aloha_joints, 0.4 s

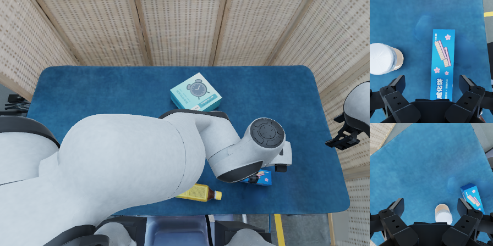R joints -15 -21 -13 -142 -5 122 50, 375 -451 278, 0 0 -100, -87 49 0, 85. L joints -8 17 -48 -132 11 154 -14, 293 -238 137, -1 -22 -98, -100 7 -1, 85. Camera 154 5 838, 37 0 -93, 5 -100 2
[-0.146, 0.300, -0.840, -2.308, 0.195, 2.682, -0.252, 1.00, -0.260, -0.366, -0.223, -2.484, -0.095, 2.128, 0.874, 1.00]

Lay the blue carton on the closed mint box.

[-0.293, 0.338, -0.750, -2.211, 0.319, 2.491, -0.378, 1.00, -0.260, -0.366, -0.223, -2.484, -0.095, 2.128, 0.874, 1.00]
